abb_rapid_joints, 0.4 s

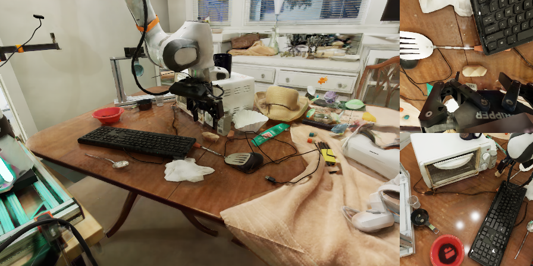R joints -24 33 6 -121 -2 160 -20, 567 -182 80, 9 0 -100, -3 100 0, 89. Camera 11 -654 417, 66 60 -46, 66 -75 -3
MoveAbsJ [-24.3,33.0,5.9,-120.8,-2.2,159.9,-19.7], vmax, fine, tool0;
g_MoveTo 88.6;

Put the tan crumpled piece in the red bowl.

MoveAbsJ [-24.6,35.8,6.1,-118.4,-2.1,161.9,-20.6], vmax, fine, tool0;
g_MoveTo 88.4;
